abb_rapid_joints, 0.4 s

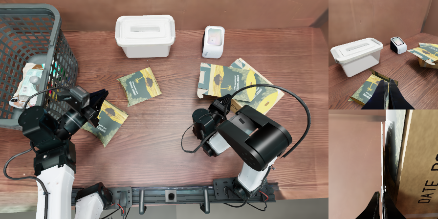R joints 32 113 20 71 76 109, 327 -243 102, 72 -70 -6, -5 4 -100, 4. L joints 17 56 32 8 58 12, 306 189 266, 73 -66 -14, -67 -74 1, 0. Camera 60 29 792, 33 -3 -94, -8 -100 0
T_ROB_R: MoveAbsJ [31.6,112.5,20.4,70.8,76.2,108.8], vmax, fine, tool0;
T_ROB_R: g_MoveTo 3.6;
T_ROB_L: MoveAbsJ [16.9,56.1,31.5,8.4,57.7,12.4], vmax, fine, tool0;
T_ROB_L: g_MoveTo 0.0;

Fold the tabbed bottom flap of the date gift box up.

T_ROB_R: MoveAbsJ [31.5,112.2,20.1,71.4,75.8,108.1], vmax, fine, tool0;
T_ROB_R: g_MoveTo 0.0;
